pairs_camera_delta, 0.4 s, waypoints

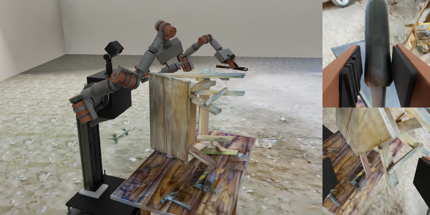R 68 -253 1621, 26 52 82, 86 -51 5, 69. L 507 -283 1962, 57 77 -29, -69 25 -68, 25. Camera 1093, 0 -94 -34

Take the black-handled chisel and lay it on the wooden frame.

R: position x=+1 y=+2 z=+3 rotation rx=-0.4 ry=+0.0 rz=+0.1 grip=+1 | L: position x=+2 y=+18 z=+7 rotation rx=-0.2 ry=-0.5 rz=+0.1 grip=-25
